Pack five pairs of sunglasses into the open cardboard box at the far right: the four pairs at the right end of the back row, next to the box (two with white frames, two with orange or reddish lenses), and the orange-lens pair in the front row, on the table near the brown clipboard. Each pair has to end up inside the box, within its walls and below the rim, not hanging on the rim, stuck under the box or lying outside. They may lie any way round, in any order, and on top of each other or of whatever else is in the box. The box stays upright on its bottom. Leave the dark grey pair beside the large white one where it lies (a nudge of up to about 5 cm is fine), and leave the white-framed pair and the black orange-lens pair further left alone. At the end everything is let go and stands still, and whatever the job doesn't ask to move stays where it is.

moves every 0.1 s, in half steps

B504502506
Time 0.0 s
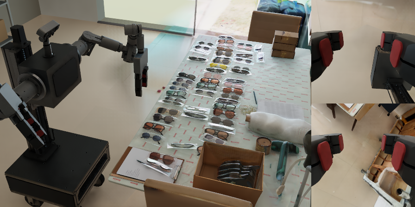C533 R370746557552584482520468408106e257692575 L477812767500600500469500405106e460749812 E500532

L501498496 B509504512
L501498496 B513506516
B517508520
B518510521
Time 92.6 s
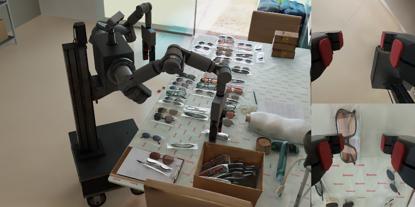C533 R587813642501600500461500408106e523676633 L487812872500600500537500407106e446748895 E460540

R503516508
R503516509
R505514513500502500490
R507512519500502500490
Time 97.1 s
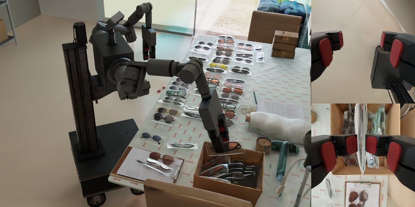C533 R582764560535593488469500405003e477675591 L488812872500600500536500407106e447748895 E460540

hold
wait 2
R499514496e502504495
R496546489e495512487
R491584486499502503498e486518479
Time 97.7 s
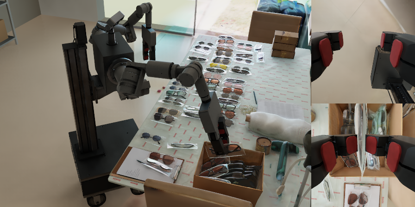C533 R582770560536593488469499405003e476676590 L488812872500600500536500407106e447748895 E460540

R488610496e482524475
R489612510500498500498e478526474
R490596520e479524478
R496562518503498497498e486516486
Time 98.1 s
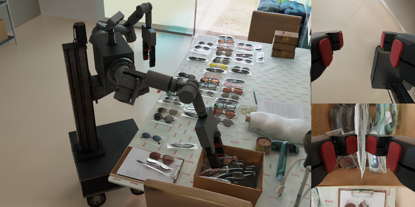C533 R579791562535593488470499405003e473681585 L488812872500600500536500407106e447748895 E460540

R498524507e494508494
R501504504
hold
hold
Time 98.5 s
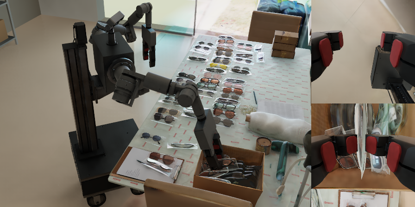C533 R579793563536593489470501405003e472682585 L488812872500600500536500407106e447748895 E460540

hold
R499510498
R499520498499500503498
R500520500
R500520500
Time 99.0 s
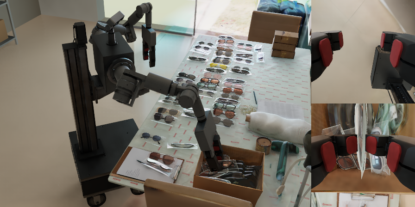C533 R579796562535593489470500405003e473682585 L488812872500600500536500407106e447748895 E460540

R500516500
R500514500
R500506500500500500533
R498500501500500500533
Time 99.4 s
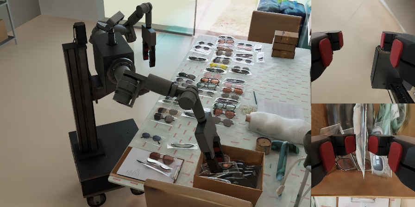C533 R580798562535593489470500405025e473682584 L488812872500600500536500407106e447748895 E460540

R498494501500500500536
R498490501500500500511
R498484501500500500514
R498480501500500500511
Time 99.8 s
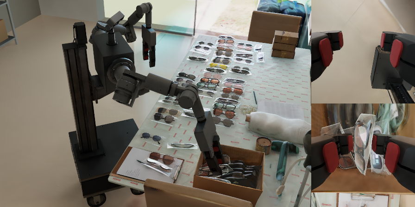C533 R579796562535593489470499405060e473682584 L488812872500600500536500407106e447748895 E460540

R496464501500500500512
R494450502500500500509
R494436502500500500519
R492428503500500500517
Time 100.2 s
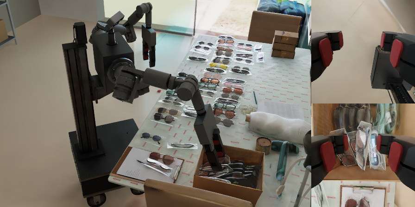C533 R578784562535593489470500405088e471679587 L488812872500600500536500407106e447748895 E460540

R485412505500500500521
R477402508500500500514
R472416510
R468436512
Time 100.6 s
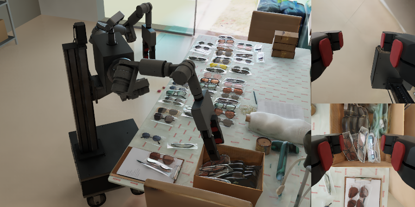C533 R573766564535593488470500405106e468674592 L488812872500600500536500407106e447748895 E460540

R480468509
R495494504
hold
hold
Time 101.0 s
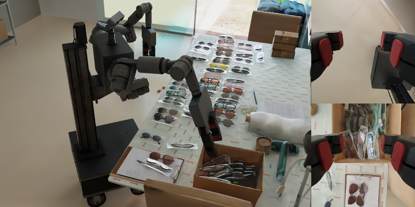C533 R571763564535593488469499405106e467673594 L488812872500600500536500407106e447748895 E460540

hold
hold
hold
hold
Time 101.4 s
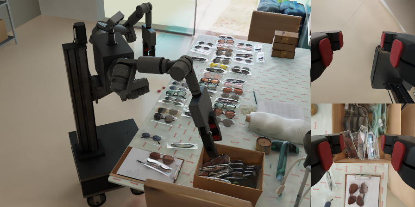C533 R571763564535593488469499405106e467673593 L488812872500600500536500407106e447748895 E460540

hold
hold
hold
hold
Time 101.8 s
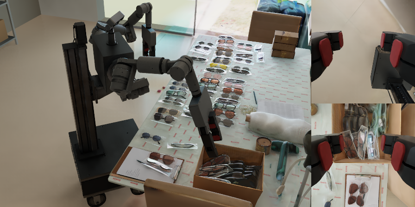C533 R571763564535593488469499405106e467673593 L488812872500600500536500407106e447748895 E460540

hold
hold
hold
hold
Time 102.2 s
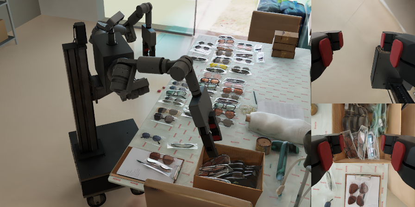C533 R571763564535593488469499405106e467673593 L488812872500600500536500407106e447748895 E460540

done
